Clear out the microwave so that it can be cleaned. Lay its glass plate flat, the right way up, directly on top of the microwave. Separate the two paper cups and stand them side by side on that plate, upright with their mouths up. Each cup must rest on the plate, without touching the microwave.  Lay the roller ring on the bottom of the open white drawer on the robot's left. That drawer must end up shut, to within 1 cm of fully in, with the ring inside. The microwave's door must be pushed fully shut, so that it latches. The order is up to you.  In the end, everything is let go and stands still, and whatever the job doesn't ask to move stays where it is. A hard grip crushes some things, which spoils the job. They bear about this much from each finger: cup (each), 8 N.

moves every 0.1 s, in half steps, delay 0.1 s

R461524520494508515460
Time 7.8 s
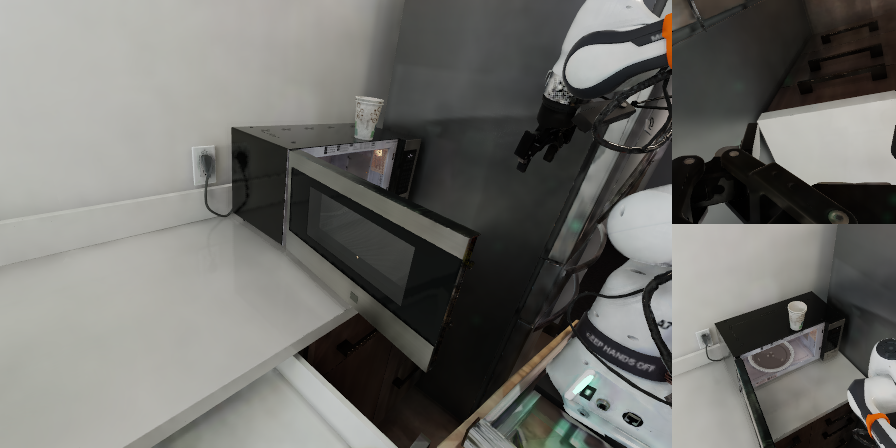C525 R625534446515594532412527460089e646460310

R422546538488516528460
R386568556482522541460
R370578572476526545460
R366580579474528547465
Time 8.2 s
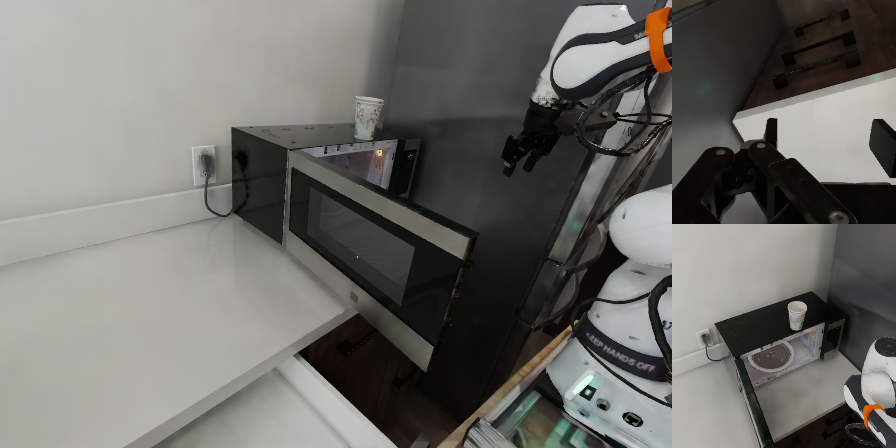C525 R612541450501597526407510465055e645455321

R366580586474530547475
R368580586474530547486
R370580587474530545500
R370578587476530545500
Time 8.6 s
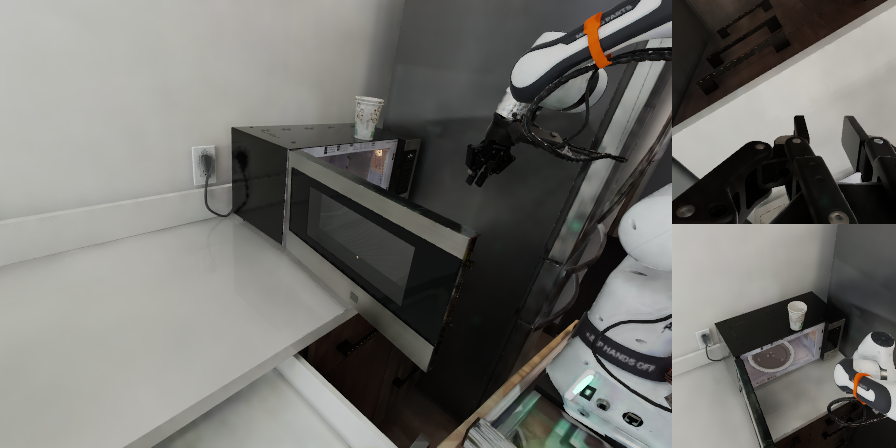C525 R594552458482597516404485477030e642448341

R372578587477528543500
R376576589481526544500
R378576589483524543500
R382574590490524543500
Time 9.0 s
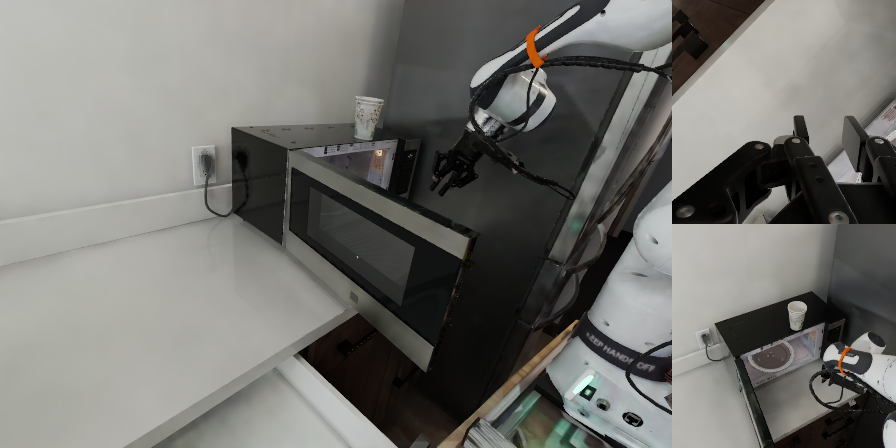C525 R572564468456590507410457497030e629447365

R386574591491522543500
R388570590497522545500
R391568589501522546500
R389562586506522550500
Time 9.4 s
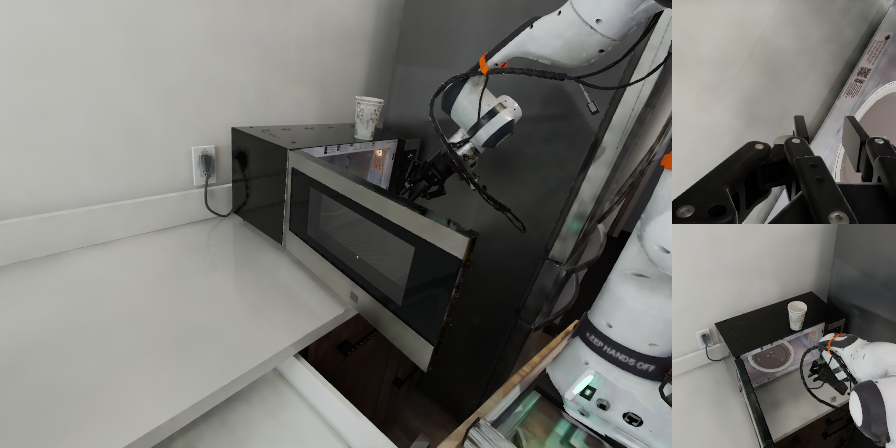C525 R557573477440579510421439509030e616451379

R390560584509522553500
R394558584511524553500
R400556585513524554500
R430540567512518539500
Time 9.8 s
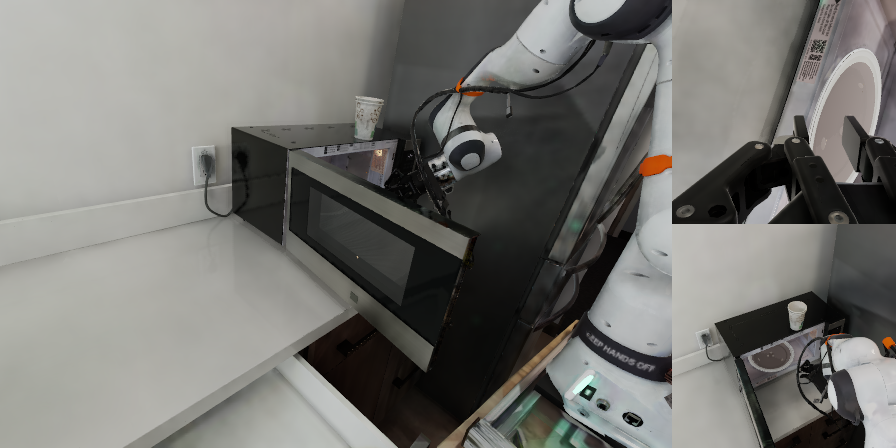C525 R539583487421558522445418517030e604460393

R461524549510510524500
R484504533507504510500
R493488523506502508500
R495484515505502506500
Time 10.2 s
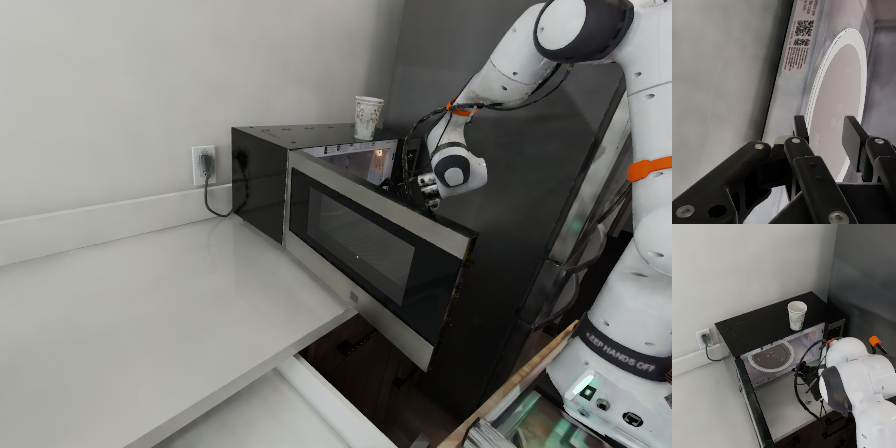C525 R534588492418551526452414517030e600465399

R497486512503502505500
R498492506
R499496502
hold
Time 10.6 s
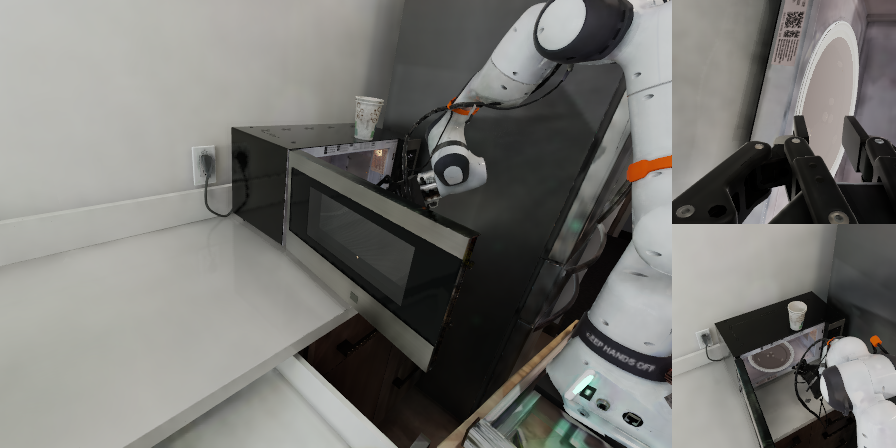C525 R534586493417549527454413516030e600465400

hold
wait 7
R497508526500496500500
R490516555501490502500
R486524583501486502500
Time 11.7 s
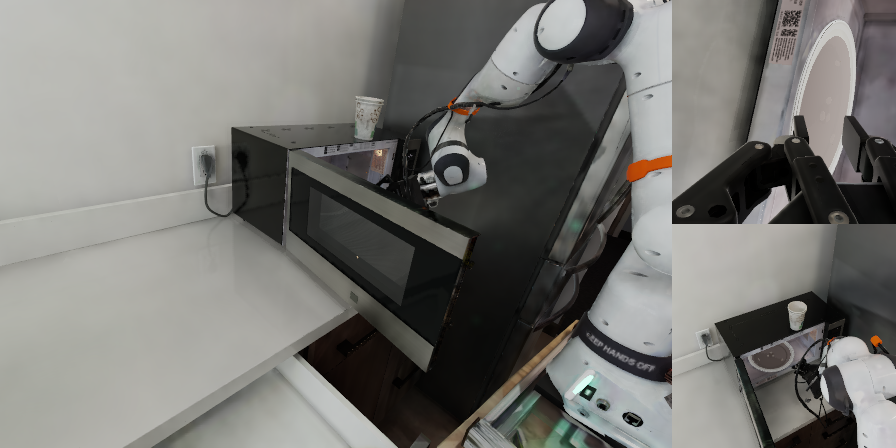C525 R533585494417548528455412515030e600466401

R483538599499482502500
R482548605496480501500
R479552606494480498500
R477554591494482498500
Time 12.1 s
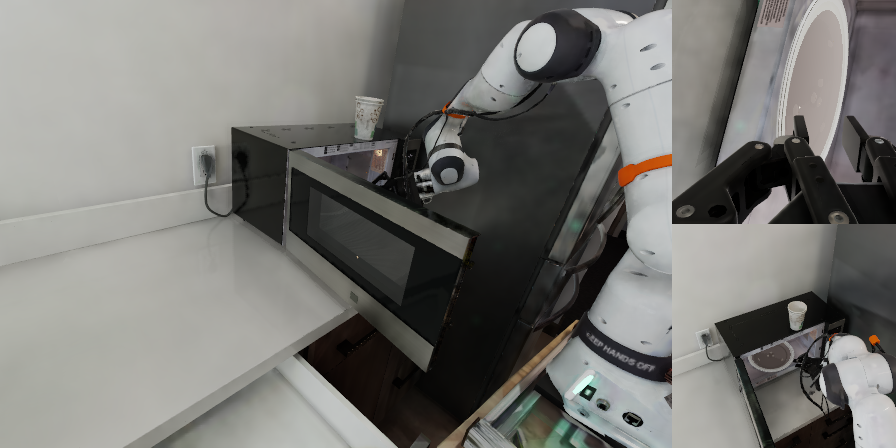C525 R532587507413544523457410510030e599474408

R474554576495484496500
R475552549493488496500
R477548529493492496500
R479540515493494496500
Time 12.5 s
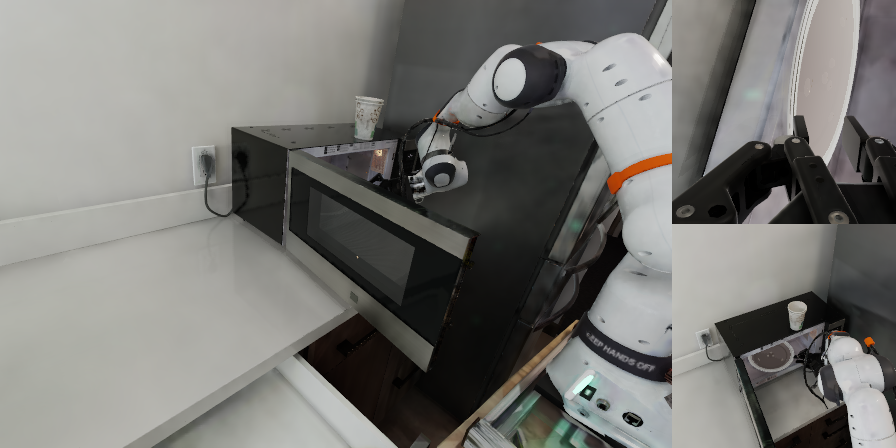C525 R530592517412543519457410507030e597484416

R483532508493494496500
R484528506493496496500
R486526504493496496500
R484526504493496496500
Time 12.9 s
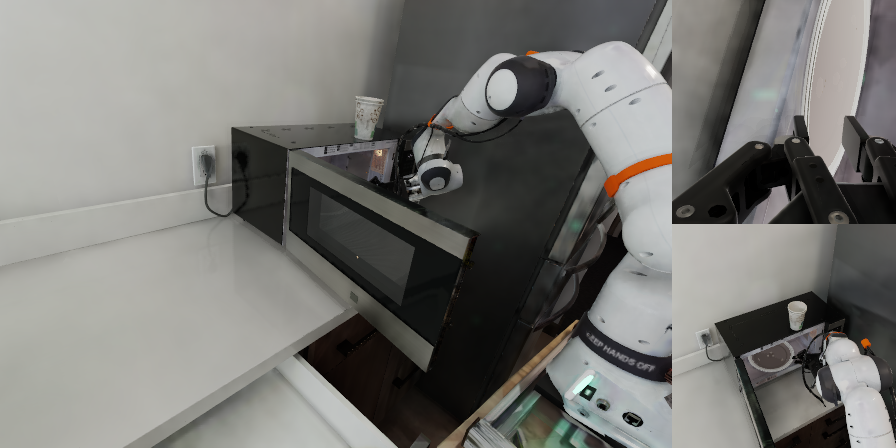C525 R527595518412544518457410507030e596488418

R484524504495496496500
R480522505495498496500
R476518505495498496500
R473516507495498496500
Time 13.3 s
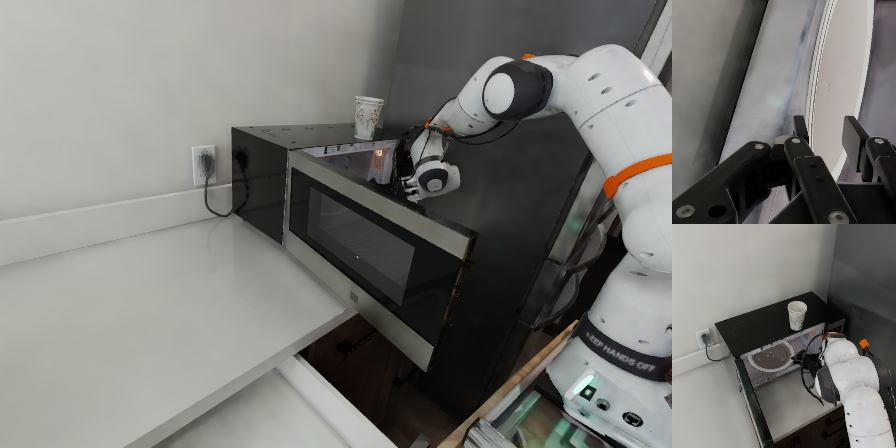C525 R526596518412543517457410506030e596490419

R472516509493500494500
R479516508493500494500
R486518506493500494500
R490520505494500492500
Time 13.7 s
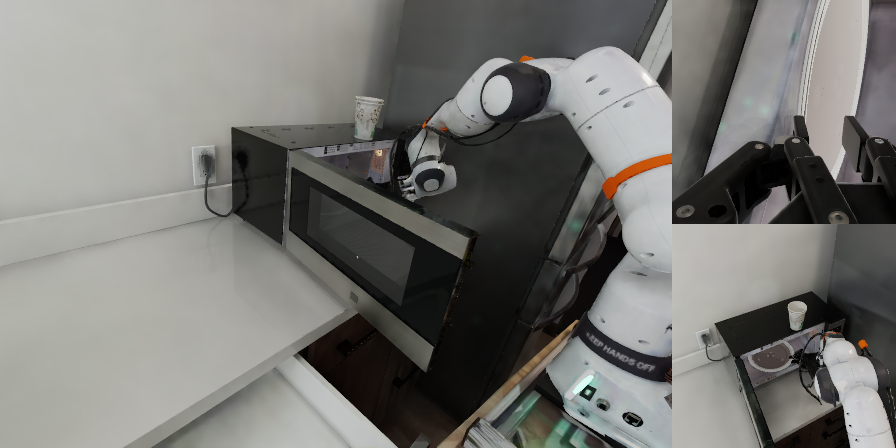C525 R523596519411542516458409506030e595491419

R494520505494500492500
R494518505494500492500
R495518503494500492500
R496518501496500493500
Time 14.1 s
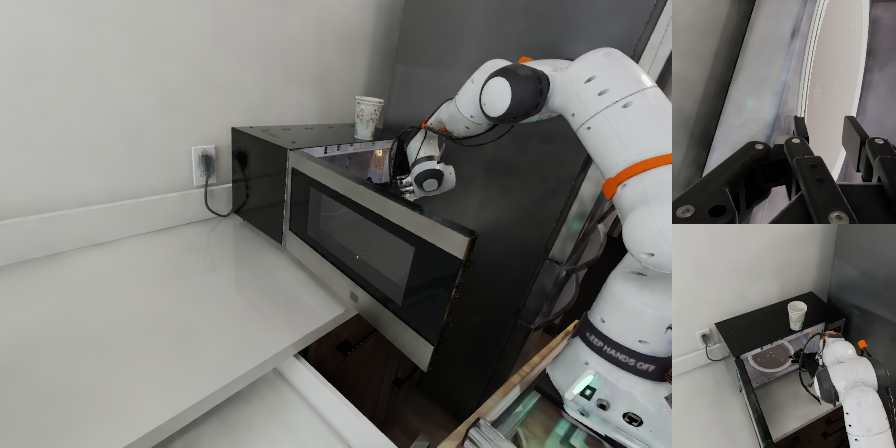C525 R522596519411543516458410507030e595491419

R496516499498500493500
R499516498
R501516496
R501514496
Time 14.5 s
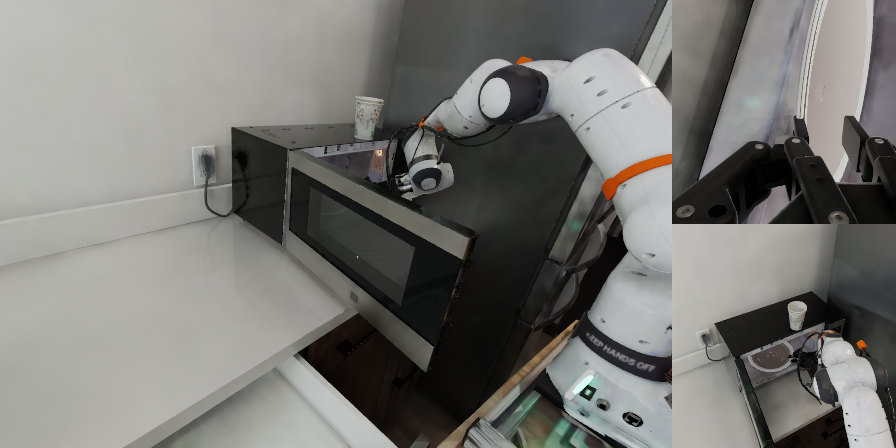C525 R522596520412545516456411508030e594492419

R501514496
R501514496
R501514496
R501514496
R501514496
R501514496
R501502496500498500500
R499488496
R499476498501500504500
R499462498500500506500
R491454502503498518500
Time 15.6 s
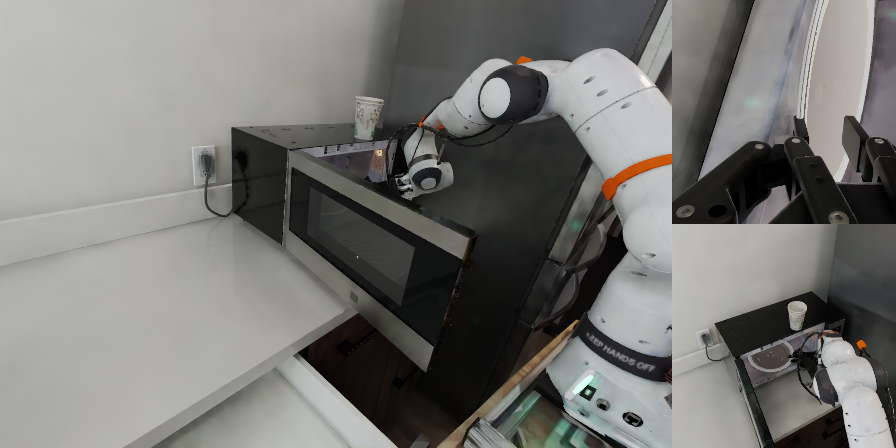C525 R522596520412545516456411508030e595492419

R483444508504498528500
R474440511506496535500
R467440520507496540500
R462442524510498538500
R453442526512498537500
